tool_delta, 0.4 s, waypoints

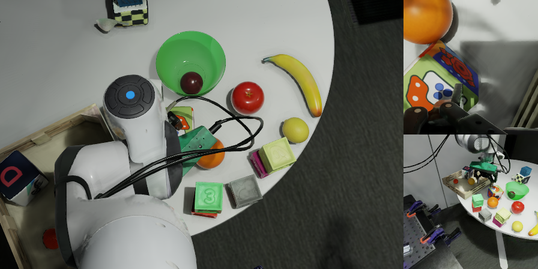R -101 970 225, 0 100 0, -70 0 -71, 86. Camera 1070, 0 96 27, 100 0 0

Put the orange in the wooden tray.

R563407508501500503501
